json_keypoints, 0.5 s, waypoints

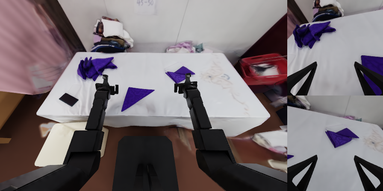R 611 -271 137, 85 -9 -52, 1 -98 18, 99. L 602 276 127, 84 11 -53, 2 -99 -16, 99. Base. Camera 218 22 645, 50 0 -87, 0 -100 0
{"right": {"points": [508.6, -260.9, 199.5, 610.2, -212.9, 126.5, 611.2, -330.0, 148.1]}, "left": {"points": [501.5, 263.2, 190.4, 603.8, 217.5, 116.8, 600.8, 335.1, 136.3]}, "base": [0.0, 0.0, 0.000]}

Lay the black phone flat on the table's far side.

{"right": {"points": [508.6, -260.8, 199.5, 610.1, -212.9, 126.5, 611.3, -329.7, 148.1]}, "left": {"points": [501.5, 263.2, 190.4, 603.8, 217.6, 116.8, 600.8, 335.0, 136.3]}, "base": [24.6, 6.9, 0.002]}
